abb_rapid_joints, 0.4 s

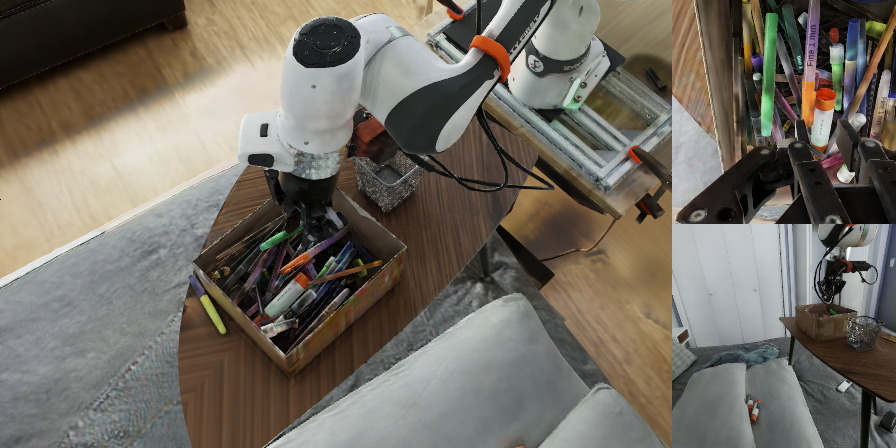R joints 35 16 -35 -95 12 120 -5, 683 59 148, 17 3 -99, -6 100 2, 28. Camera 961 436 1075, -31 -34 -89, -75 66 1
MoveAbsJ [35.0,16.3,-34.7,-94.9,12.4,119.8,-5.0], vmax, fine, tool0;
g_MoveTo 28.0;

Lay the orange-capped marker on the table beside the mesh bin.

MoveAbsJ [36.2,13.7,-34.8,-98.6,10.0,122.3,-5.1], vmax, fine, tool0;
g_MoveTo 28.6;
